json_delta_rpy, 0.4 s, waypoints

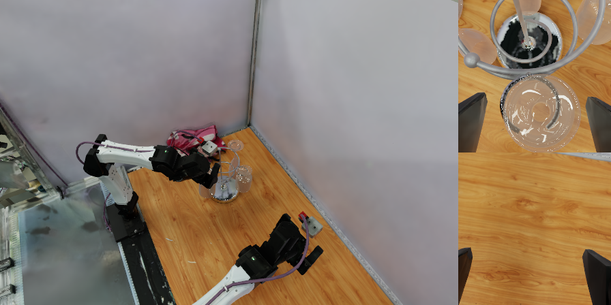R 455 -222 302, 86 12 -49, 15 -99 2, 93. L 333 188 262, 76 31 -58, 38 -93 0, 80. Camera 88 -442 1174, 31 57 -76, 88 -47 0

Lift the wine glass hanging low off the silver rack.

{"right": {"position": {"x": 0.1, "y": 0.0, "z": 0.3}}, "left": {"position": {"x": 0.1, "y": 0.3, "z": -1.0}, "rotation": {"roll": 0.3, "pitch": 0.3, "yaw": 0.6}, "grip": 0.30}}
